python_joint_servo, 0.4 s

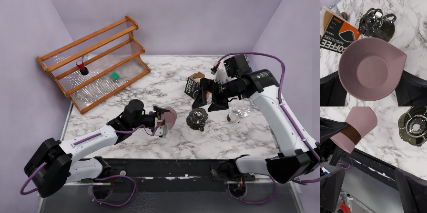R joints 18 77 84 -71 -26 21, 227 -139 247, 23 55 -80, 11 -83 -54, 89. L joints -43 70 32 17 35 50, 217 2 150, 16 -94 -31, -81 5 -58, 68. Camera -112 44 852, 49 -1 -87, -1 -100 0
right.servo_j([0.307, 1.346, 1.473, -1.235, -0.461, 0.372])
right.gripper.move(0.089)
left.servo_j([-0.754, 1.230, 0.561, 0.293, 0.614, 0.878])
left.gripper.move(0.068)

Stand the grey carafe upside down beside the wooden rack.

right.servo_j([0.316, 1.540, 1.680, -1.356, -0.686, 0.514])
left.servo_j([-0.738, 1.122, 0.469, 0.508, 0.667, 1.223])
left.gripper.move(0.027)
